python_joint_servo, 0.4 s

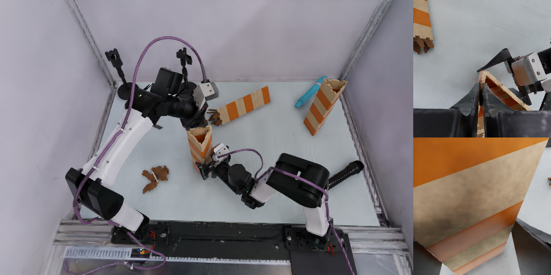R joints 61 113 35 74 18 1, 272 80 94, 73 68 -4, 69 -73 0, 73. L joints -26 87 96 -57 31 28, 295 75 294, 28 -72 -63, -92 -38 3, 2. Camera -184 21 963, 53 6 -85, 4 -100 -4
right.servo_j([1.072, 1.968, 0.617, 1.298, 0.308, 0.025])
right.gripper.move(0.073)
left.servo_j([-0.462, 1.527, 1.670, -0.997, 0.535, 0.489])
left.gripper.move(0.002)

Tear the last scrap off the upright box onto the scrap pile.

right.servo_j([1.067, 1.966, 0.608, 1.257, 0.299, 0.019])
right.gripper.move(0.067)
left.servo_j([-0.623, 1.467, 1.687, -0.935, 0.004, 0.001])
left.gripper.move(0.000)
